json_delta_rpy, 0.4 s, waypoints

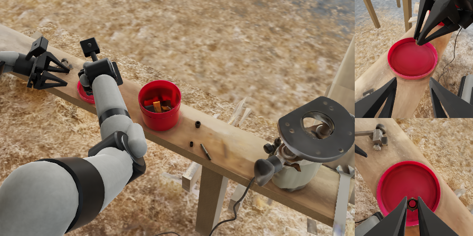R 537 166 54, 39 49 -78, 80 -60 1, 15. L 499 262 59, 44 -77 -47, -87 -50 1, 47. Camera -14 -384 921, 51 27 -82, 47 -88 0

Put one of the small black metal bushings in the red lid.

{"right": {"position": {"x": -5.6, "y": 31.8, "z": -10.7}, "rotation": {"roll": 1.0, "pitch": 0.1, "yaw": 0.7}, "grip": 0.00}, "left": {"position": {"x": 0.3, "y": 0.1, "z": 0.2}, "grip": 0.54}}
